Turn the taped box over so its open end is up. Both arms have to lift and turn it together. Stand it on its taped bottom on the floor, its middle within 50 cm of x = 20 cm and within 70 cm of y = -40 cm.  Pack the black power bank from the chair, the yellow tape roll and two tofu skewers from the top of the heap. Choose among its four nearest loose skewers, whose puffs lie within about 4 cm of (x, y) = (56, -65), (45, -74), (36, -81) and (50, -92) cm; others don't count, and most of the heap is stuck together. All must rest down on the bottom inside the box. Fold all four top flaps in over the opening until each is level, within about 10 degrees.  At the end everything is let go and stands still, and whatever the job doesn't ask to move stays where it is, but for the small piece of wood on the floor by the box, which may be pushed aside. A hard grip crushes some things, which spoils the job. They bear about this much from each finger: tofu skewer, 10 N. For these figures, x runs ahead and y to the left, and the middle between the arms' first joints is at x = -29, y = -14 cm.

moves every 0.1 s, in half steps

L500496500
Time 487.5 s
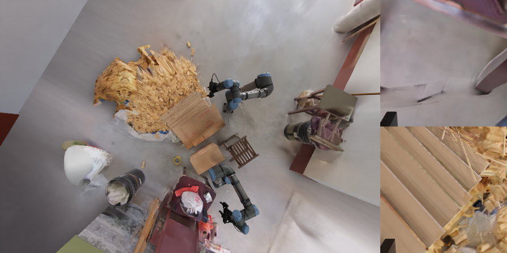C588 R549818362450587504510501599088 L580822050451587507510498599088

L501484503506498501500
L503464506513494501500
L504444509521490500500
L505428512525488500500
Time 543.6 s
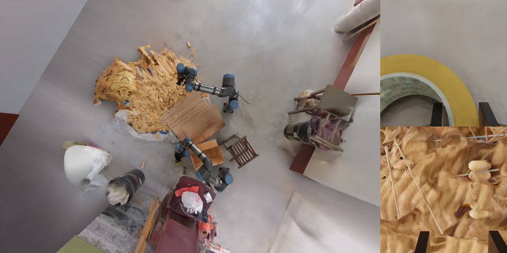C588 R475831392493600495444492417044 L450919156446576464468521592027

hold
L499496502
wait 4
L508470546504510498490
L537392657511536493490
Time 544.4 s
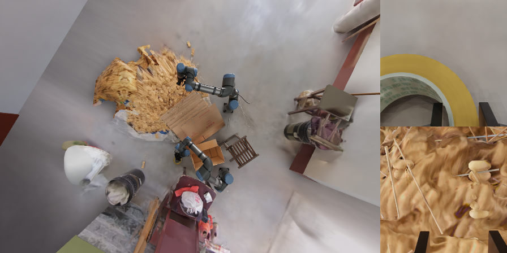C588 R475831392493600495444492417044 L451916162445577467472520594027

L592292783521568487490
L579334720517554491490
L620310721518560489490
L647306699517564491490
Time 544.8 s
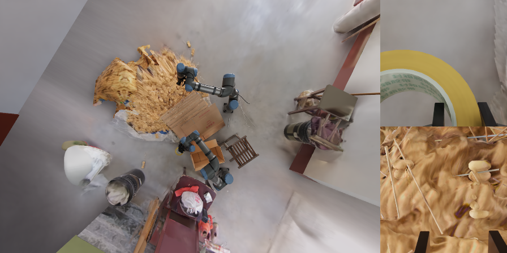C588 R475831392493600495444492417044 L469882204444583497509510599025

L630328676516556493475
L584402587508532498475
L530470529501510498475
L524476523501508498490
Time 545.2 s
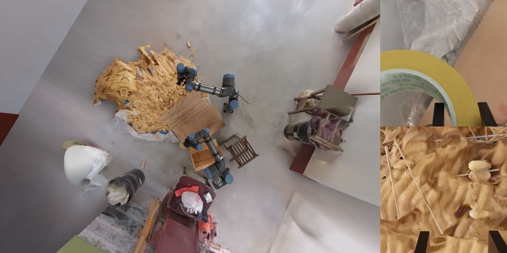C588 R475831392493600495444492417044 L484863222447584514531503595025

hold
L498504499
L498504499
L498506499
L500504500
hold
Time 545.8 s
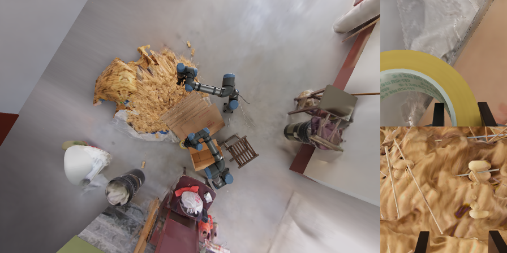C588 R475831392493600495444492417044 L484863222448584514530504595025

hold
L504498498
L515492495502502501490
L535482488503502499490
L556468479505504499490
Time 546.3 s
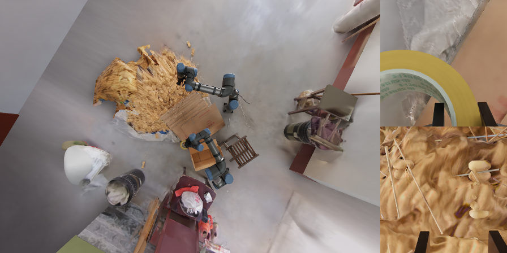C588 R475831392493600495444492417044 L488862221448584515531503595025

L571464469506504497490
L585462456506506497490
L595466446506506497490
L605472433508506498490
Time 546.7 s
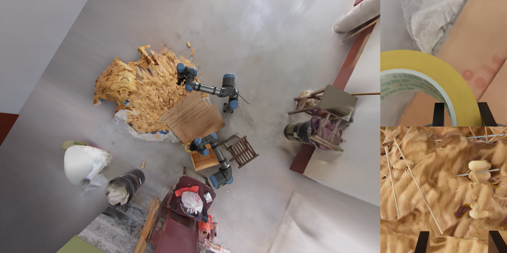C588 R475831392493600495444492417044 L503856212451585519534499594025

L607480421509506496490
L611490411509506496490
L607500405507506495490
L605512401507506495490
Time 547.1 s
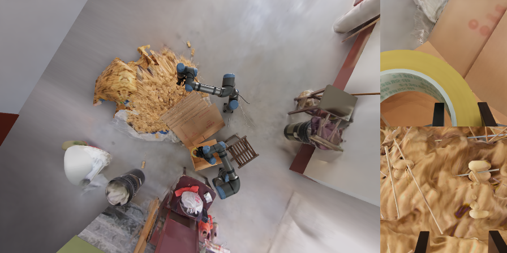C588 R475831392493600495444492417044 L523855196454585525538493592025

L595520402507506495490
L588528407507506495490
L574530415506504497490
L559530428505504496490
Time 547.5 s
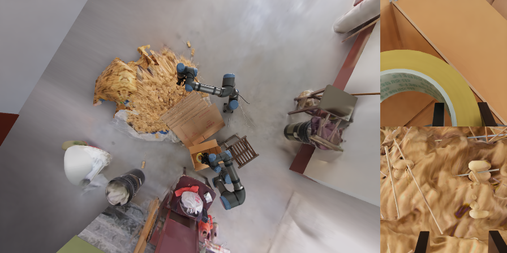C588 R475831392493600495444492417044 L538860179457585530540488591025

L545524445
L528516467
L512506486
hold
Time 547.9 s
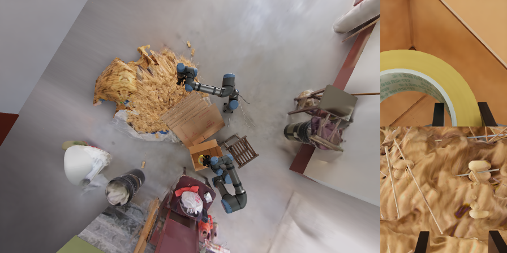C588 R475831392493600495444492417044 L542863173458585531541487590025

hold
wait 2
L491520504500496500490
L468578507496482495490
L440654505489464491490
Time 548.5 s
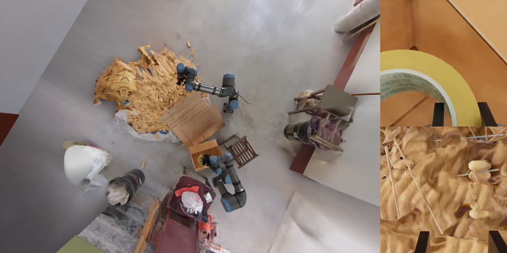C588 R475831392493600495444492417044 L539871174458586527535488593025

L422714488484450488490
L425734466482446487490
L442712448484452491490
L466648455490466494490
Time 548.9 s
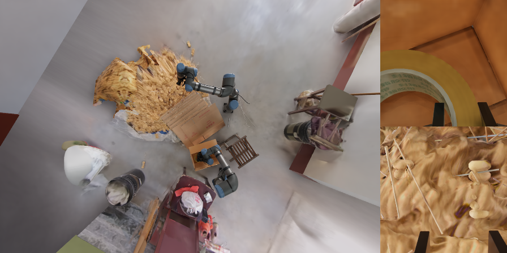C588 R475831392493600495444492417044 L527909169458591505504496600025

L485570473494484499490
L495518493
hold
hold
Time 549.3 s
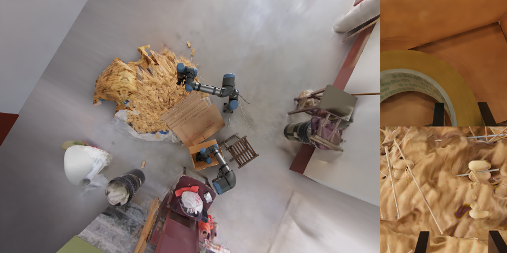C588 R475831392493600495444492417044 L526915166459591502500498600025

hold
L500500500500500500522
L500500500500500500522
L500500500500500500522
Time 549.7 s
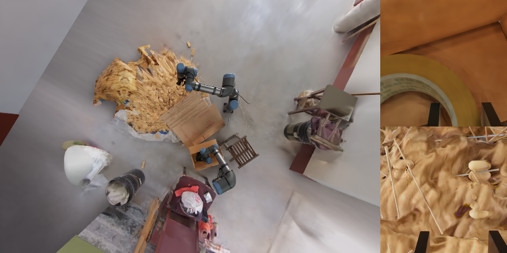C588 R475831392493600495444492417044 L526915166459591502500498600037

L500498500500500500515
L503496499
L503492499
L504478500
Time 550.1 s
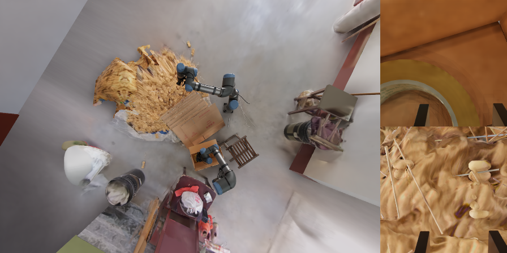C588 R475831392493600495444492417044 L526914166459591502500498600047

L504466500
L511436501
L513418501
L518394501500500500526
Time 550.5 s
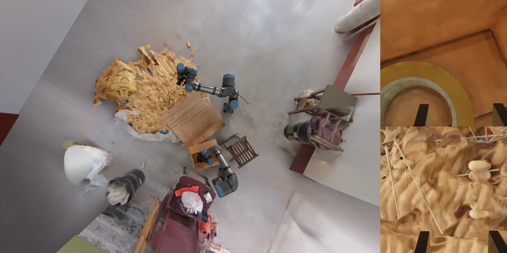C588 R475831392493600495444492417044 L528902166459591501500498600047

L519386499500500500526
L521376500503500499525
L521376500503500499514
L513422501
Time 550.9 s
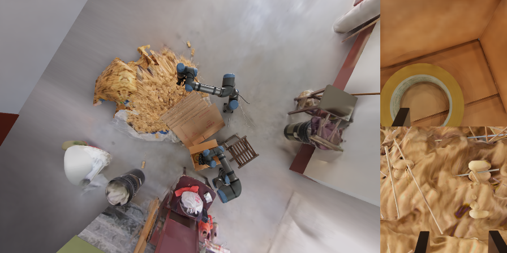C588 R475831392493600495444492417044 L531881166459591502499498600072

L506468501
hold
hold
L494480503505496503500
L477422508521486507500
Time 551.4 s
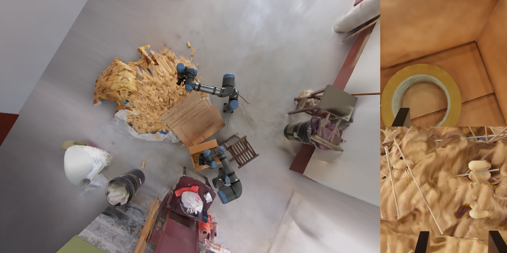C588 R475831392493600495444492417044 L531877167458591503498495600072

L458336506546472512500
L443246486568458518500
L450174446586450524500
L473272450557466517500
